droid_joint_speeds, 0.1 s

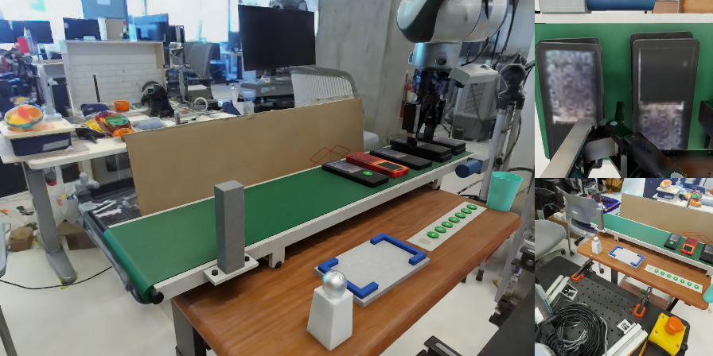R joints -19 53 -9 -74 9 127 -34, 674 -326 78, 0 0 -100, -6 100 0, 70. Camera 251 422 295, 75 -55 -37, -59 -81 2

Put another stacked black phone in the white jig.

[0.01, 0.00, 0.00, 0.00, 0.00, 0.00, -0.02, 0.60]
